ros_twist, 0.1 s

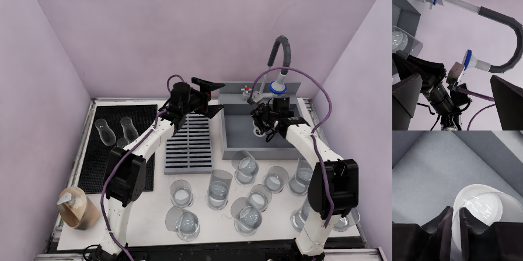R 514 -225 138, 69 33 -65, 59 -77 24, 7. L 540 -55 271, 66 -73 -20, 32 2 95, 85. Camera -85 46 934, 57 -1 -82, 0 -100 1

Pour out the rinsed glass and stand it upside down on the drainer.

right_twist: {linear: {x: -0.018, y: -0.009, z: -0.058}, angular: {x: -0.01, y: 0.18, z: 0.00}}
right_gripper: {position: 0.000}
left_twist: {linear: {x: 0.000, y: -0.048, z: -0.010}, angular: {x: -0.16, y: 0.14, z: -0.04}}
left_gripper: {position: 0.085}
